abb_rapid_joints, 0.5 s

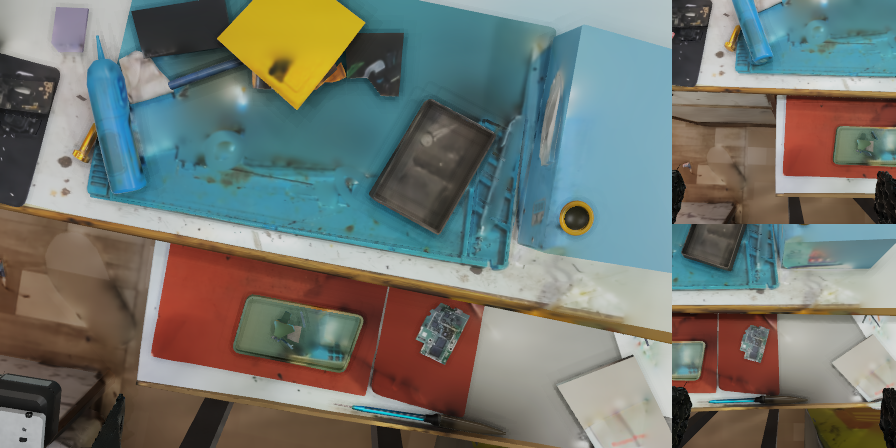R joints -13 76 98 -84 -6 -11, 274 -190 306, 48 0 -88, 0 -100 0, 93. L joints 13 77 99 -83 5 10, 276 202 307, 48 2 -87, 3 -100 -1, 94. Camera 537 23 852, -15 -1 -99, 20 -98 -2
T_ROB_R: MoveAbsJ [-12.9,76.4,98.4,-83.7,-5.9,-11.2], vmax, fine, tool0;
T_ROB_R: g_MoveTo 93.1;
T_ROB_L: MoveAbsJ [13.4,76.7,99.0,-83.4,5.4,10.5], vmax, fine, tool0;
T_ROB_L: g_MoveTo 94.0;

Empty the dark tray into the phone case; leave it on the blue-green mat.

T_ROB_R: MoveAbsJ [-13.0,76.4,98.3,-83.2,-5.8,-11.2], vmax, fine, tool0;
T_ROB_R: g_MoveTo 94.0;
